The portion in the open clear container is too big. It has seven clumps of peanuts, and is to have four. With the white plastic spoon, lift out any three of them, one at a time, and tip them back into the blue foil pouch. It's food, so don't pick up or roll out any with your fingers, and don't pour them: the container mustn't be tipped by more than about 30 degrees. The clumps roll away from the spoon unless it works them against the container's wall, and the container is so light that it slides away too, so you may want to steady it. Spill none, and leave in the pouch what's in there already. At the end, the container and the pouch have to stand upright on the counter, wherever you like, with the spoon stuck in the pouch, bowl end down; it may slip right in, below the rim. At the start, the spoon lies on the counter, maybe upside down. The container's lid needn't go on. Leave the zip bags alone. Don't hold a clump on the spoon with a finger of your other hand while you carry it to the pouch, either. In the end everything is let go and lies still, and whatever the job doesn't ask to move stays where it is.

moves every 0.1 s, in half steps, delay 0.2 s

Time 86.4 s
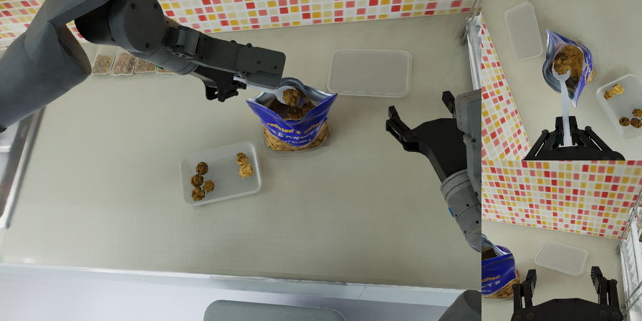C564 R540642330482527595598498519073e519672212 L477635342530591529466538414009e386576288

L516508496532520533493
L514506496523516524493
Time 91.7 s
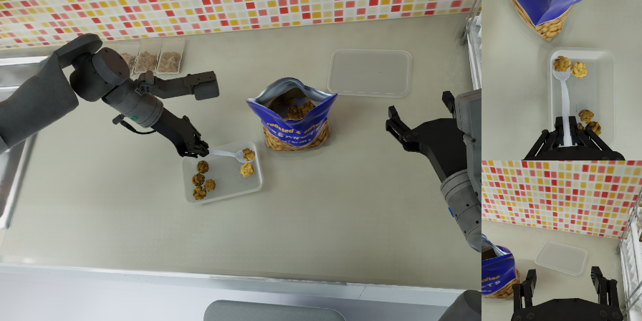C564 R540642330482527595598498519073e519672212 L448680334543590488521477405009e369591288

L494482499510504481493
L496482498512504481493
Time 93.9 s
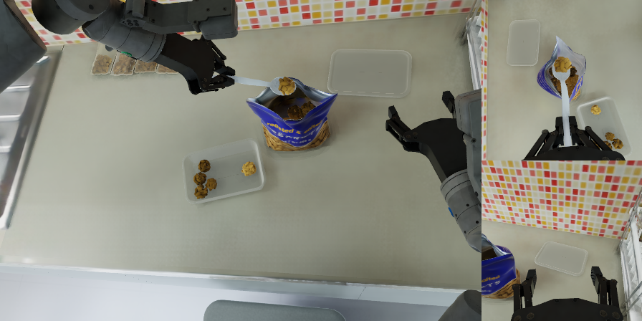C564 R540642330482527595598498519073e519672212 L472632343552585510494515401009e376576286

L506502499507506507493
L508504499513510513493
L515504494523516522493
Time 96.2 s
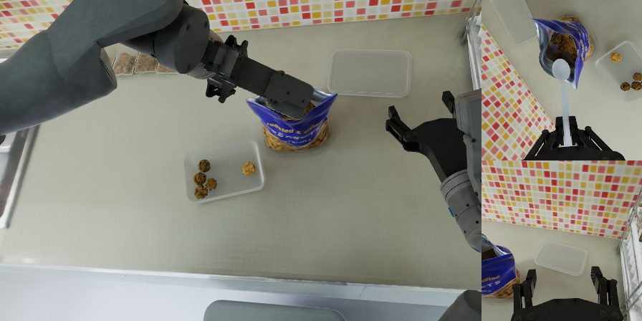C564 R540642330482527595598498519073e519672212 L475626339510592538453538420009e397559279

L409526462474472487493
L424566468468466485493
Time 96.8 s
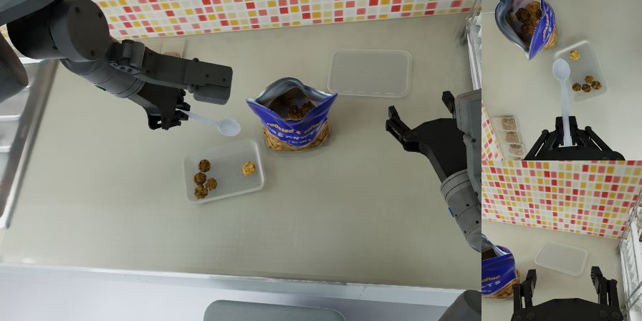C564 R540642330482527595598498519073e519672212 L451635329516598515487517402009e374563279

L452586481468466487493
L468562485477478490493
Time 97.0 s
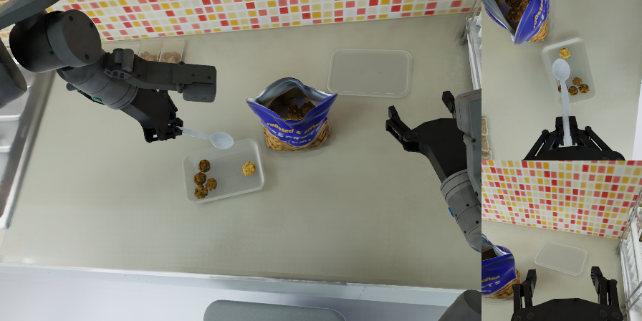C564 R540642330482527595598498519073e519672212 L446645327519598505500505400009e369569280

L479542490485486494493
L487522495491490495493e491498495
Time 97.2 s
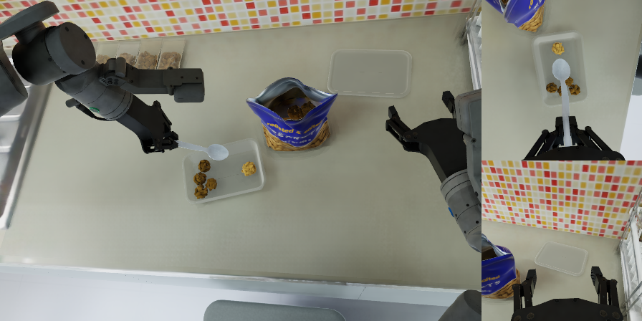C564 R540642330482527595598498519073e519672212 L441652325523597498511495401009e364575281

L492514497496494496493e497488494
L492506503
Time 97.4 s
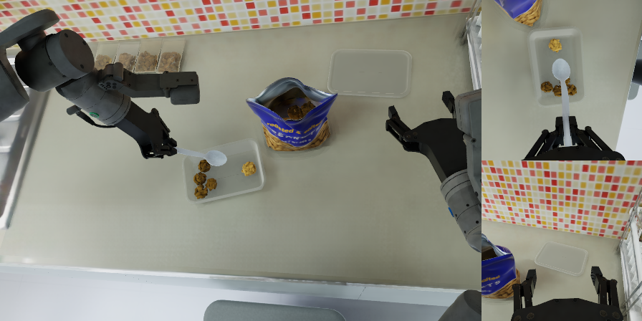C564 R540642330482527595598498519073e519672212 L440656324526596494515490402009e362577281

hold
hold
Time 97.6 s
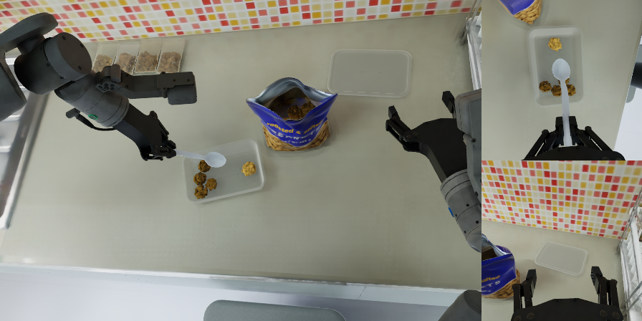C564 R540642330482527595598498519073e519672212 L439657324526596493517489402009e362576281

hold
L506518501498498500493
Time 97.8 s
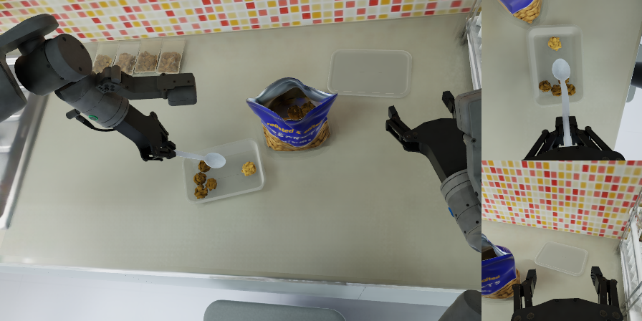C564 R540642330482527595598498519073e519672212 L439657324526596493517489402009e362576281

L510538503
L516560502
L520568502496500500493
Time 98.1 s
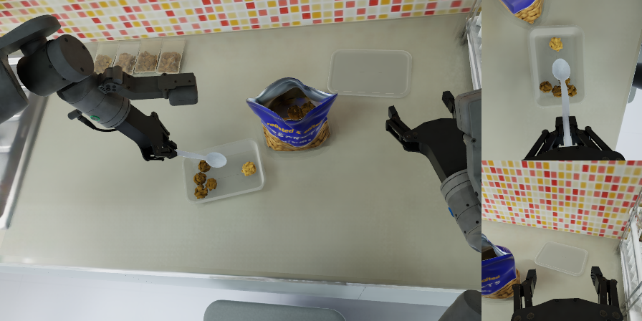C564 R540642330482527595598498519073e519672212 L439659325526596494518489402009e362577281

L516564498e526520519
L510556499e520514514
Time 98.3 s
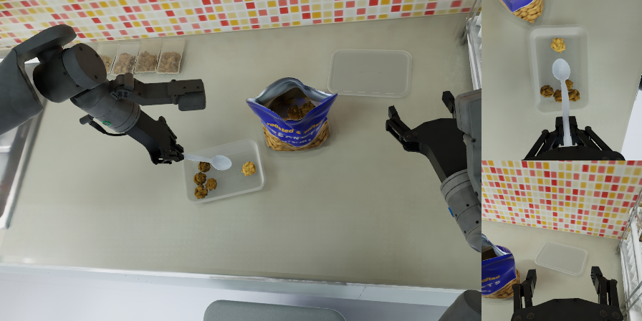C564 R540642330482527595598498519073e519672212 L441665325526596493518488402009e364580283

L502542502
L502532500
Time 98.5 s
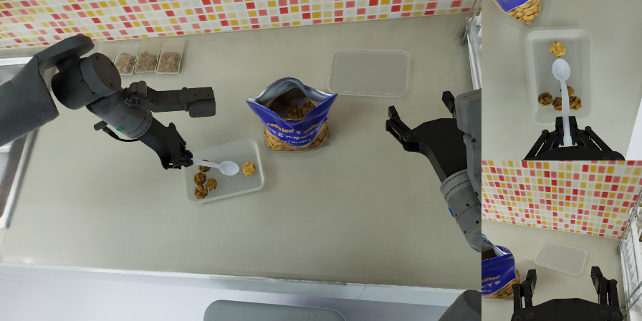C564 R540642330482527595598498519073e519672212 L442671325526596492518487402009e366582285

L518516502
L533506504
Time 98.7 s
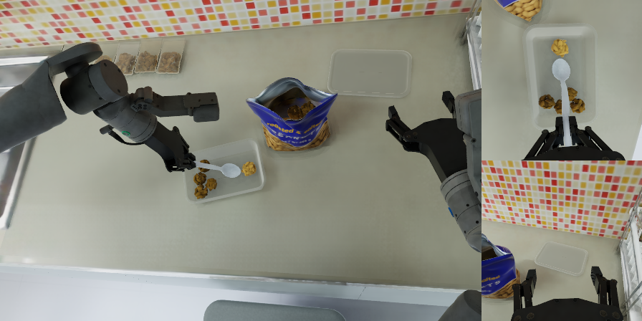C564 R540642330482527595598498519073e519672212 L442675326526596492518487402009e367583286

L543500505
L541502506
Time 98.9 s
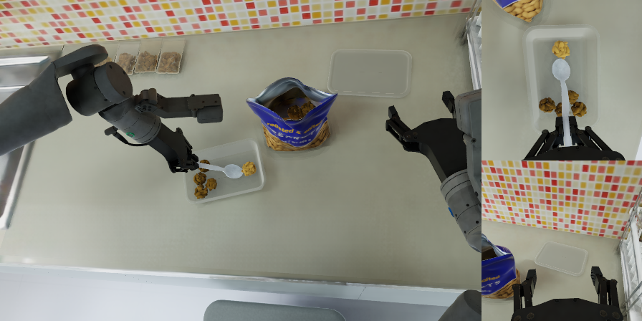C564 R540642330482527595598498519073e519672212 L444676326526596492518487403009e369584287

L527510503501500490493e506504503
L510516501504500479493e471512493
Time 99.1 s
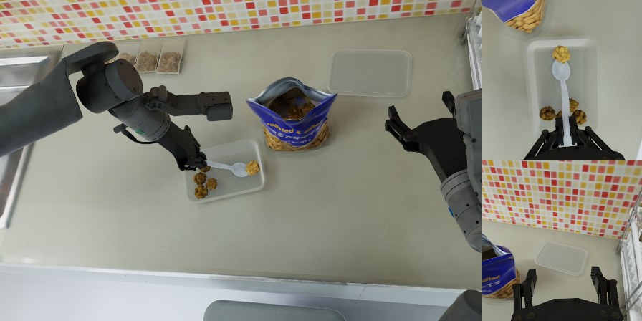C564 R540642330482527595598498519073e519672212 L448676327526596492518487402009e372585288

L494520501504500477493
L496522496503502475493
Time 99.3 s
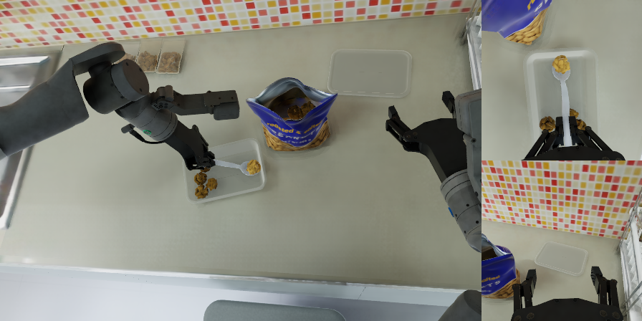C564 R540642330482527595598498519073e519672212 L451677327533594494517488402009e370586288

L496508496503502475493
L492494497504500477493
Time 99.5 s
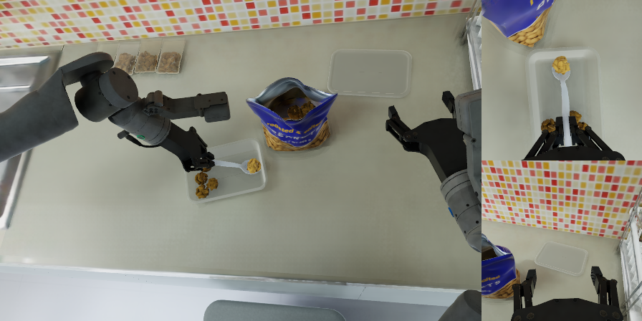C564 R540642330482527595598498519073e519672212 L451679327539592494515487402009e367587287

L492486499504500477493
L492486499504500477493
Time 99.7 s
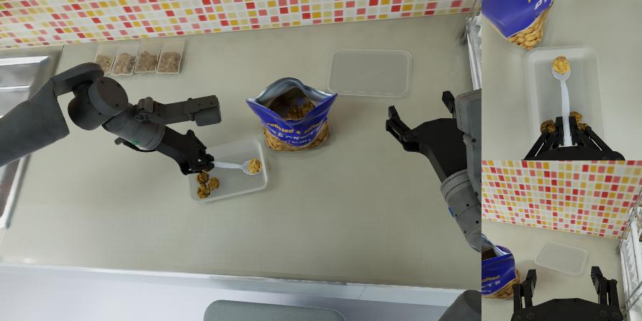C564 R540642330482527595598498519073e519672212 L450679327547588495514488402009e362590285

L490468497504502477493
L490450497504502477493
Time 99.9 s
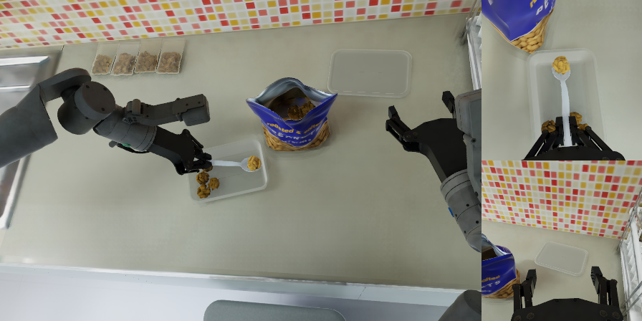C564 R540642330482527595598498519073e519672212 L449677327555583497513488402009e356591282

L499416508508506485493e467494475
L508392515513510494493e486480485
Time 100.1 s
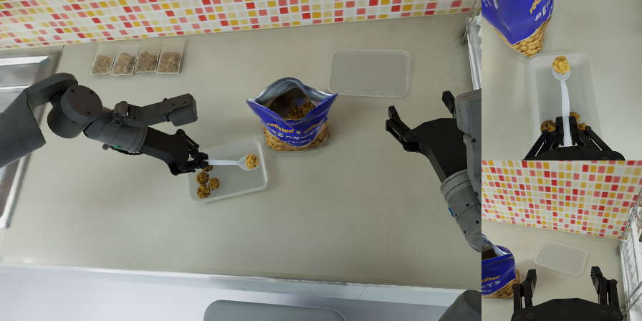C564 R540642330482527595598498519073e519672212 L449674327560580497511488401009e353592280

L518376520516514500493
L518376520514514502493
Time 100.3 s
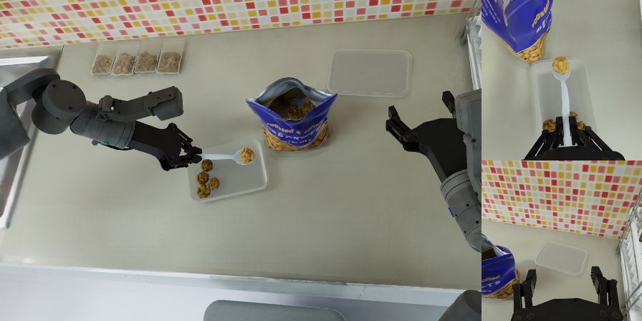C564 R540642330482527595598498519073e519672212 L448666327563578498508490401009e350591278

L531382529517516504493
L540390538521518506493
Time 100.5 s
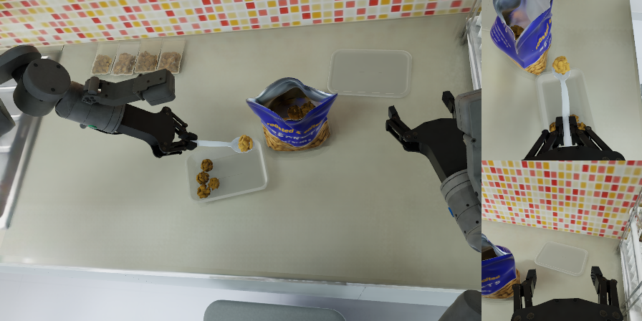C564 R540642330482527595598498519073e519672212 L450651329562578498502496400009e352585277

L564422553523522508493e574472536
L584448567525524507493e598486548
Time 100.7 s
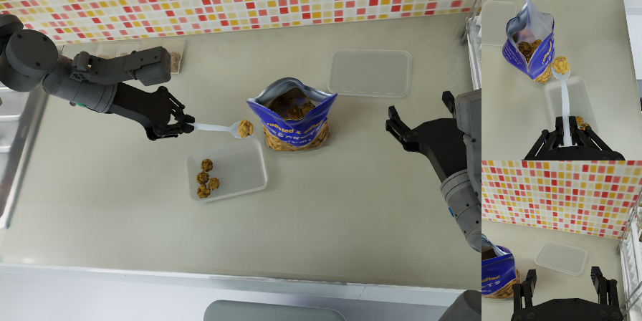C564 R540642330482527595598498519073e519672212 L453643331561579499497500400009e355582278

L587478559519522506493
L574490550517520504493
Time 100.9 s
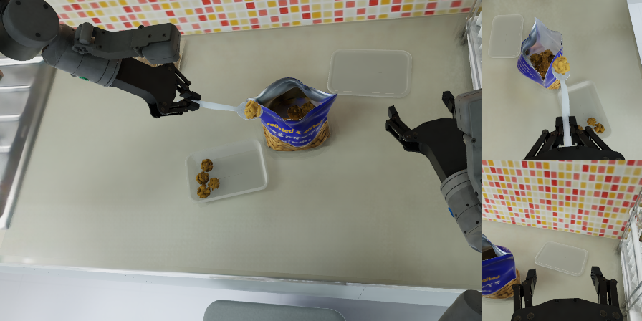C564 R540642330482527595598498519073e519672212 L459636337559581501489509401009e362578282

L546498535510512503493
L526502519506506501493
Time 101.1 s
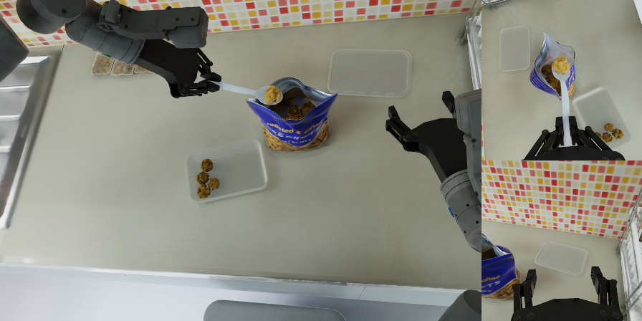C564 R540642330482527595598498519073e519672212 L468633343557582502481516403009e372578286

L509502509
L504502502
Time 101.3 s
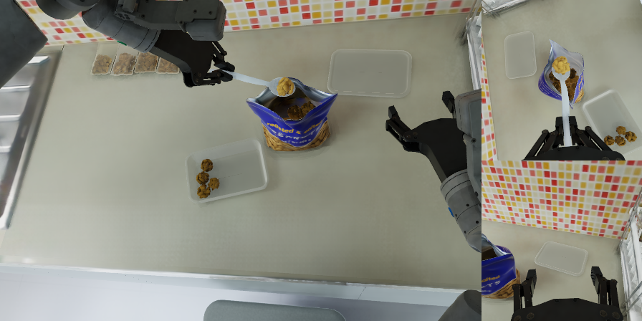C564 R540642330482527595598498519073e519672212 L472633346557582502477519405009e377578287

hold
hold
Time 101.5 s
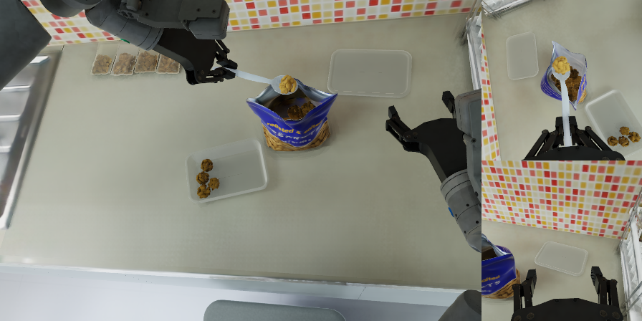C564 R540642330482527595598498519073e519672212 L473633346557582503476520405009e378578288

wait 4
L504502500507502505493
L506504497513506511493
L513504492522514520493
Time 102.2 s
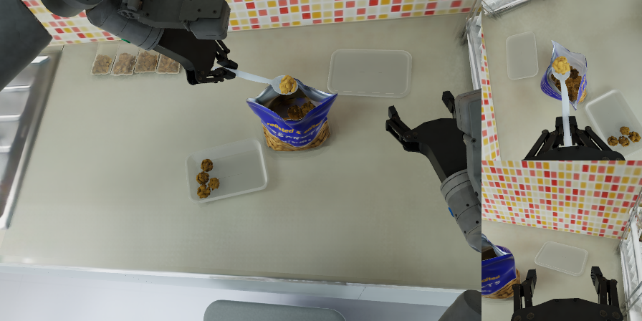C564 R540642330482527595598498519073e519672212 L473634347556583503476520405009e379578288

L517504492531518527493
L525504487538522530493
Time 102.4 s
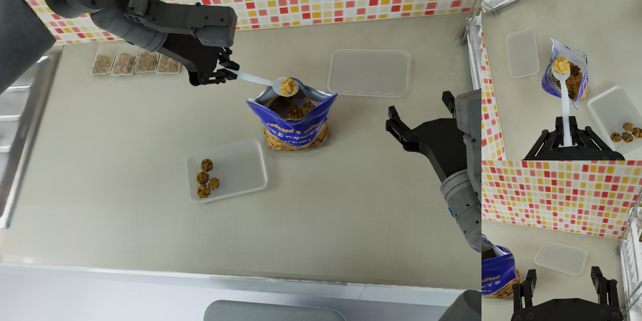C564 R540642330482527595598498519073e519672212 L473634347552585506472524407009e380576287

L523506487540522532493
L523506487540524532493
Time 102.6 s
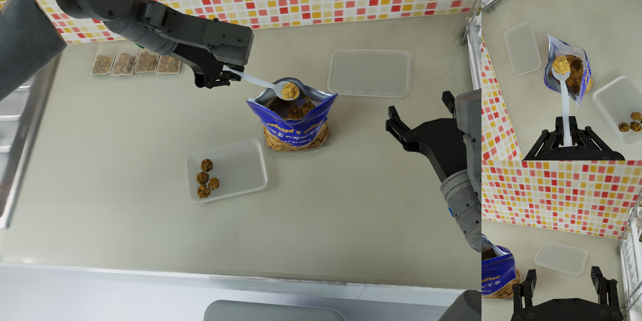C564 R540642330482527595598498519073e519672212 L475635346544589514463532413009e384573286

L523506487540524534493
L521506488538522532493
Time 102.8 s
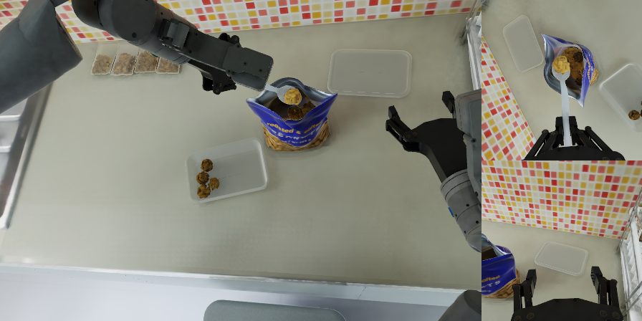C564 R540642330482527595598498519073e519672212 L478636345534591526449541424009e389568285

L521506488535520528493
L513504492526514519493
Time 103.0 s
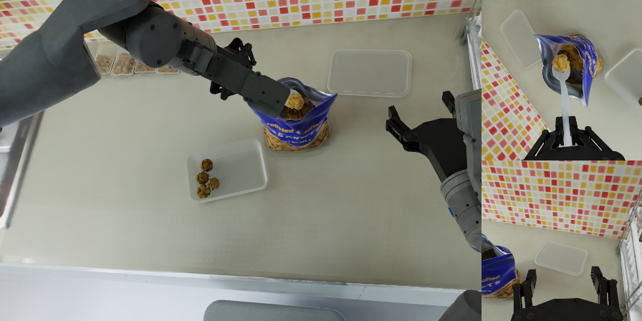C564 R540642330482527595598498519073e519672212 L480637344525590536439544434009e393564283

L507502493518510514493e516498498
L502500498509504509493e506506503
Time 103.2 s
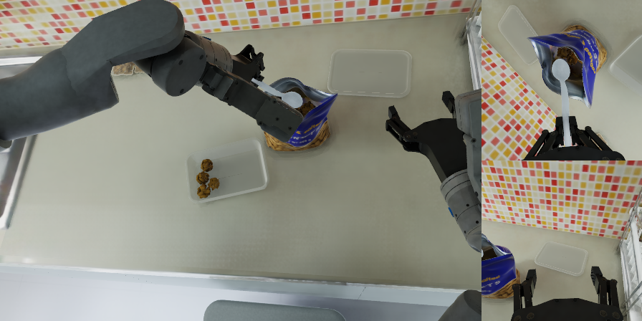C564 R540642330482527595598498519073e519672212 L482637343521587544432545442009e396562282

L507502493504504504493
L504502498
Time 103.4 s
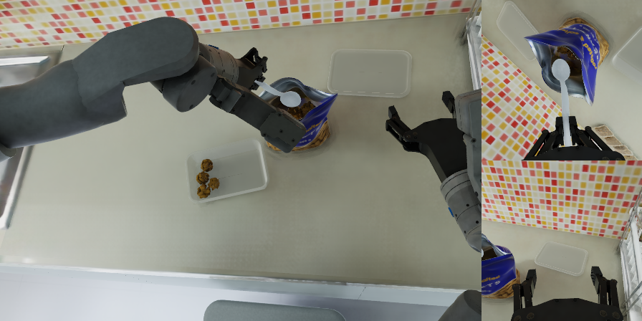C564 R540642330482527595598498519073e519672212 L482637343519586547430545445009e397562281

hold
L504500500505504506493
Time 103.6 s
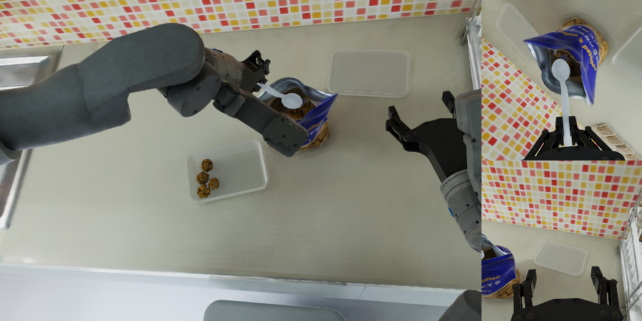C564 R540642330482527595598498519073e519672212 L482637343519586548428545447009e398563282

L506500499507510511493
L514502496514522519493
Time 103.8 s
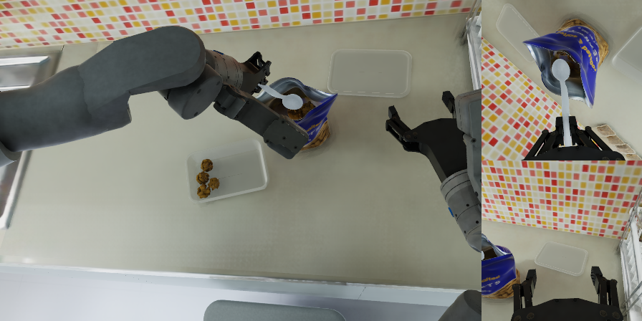C564 R540642330482527595598498519073e519672212 L482638343518586548428545447009e398562281

L518502498519528524493e524498495
L521506492521534530493e530500497
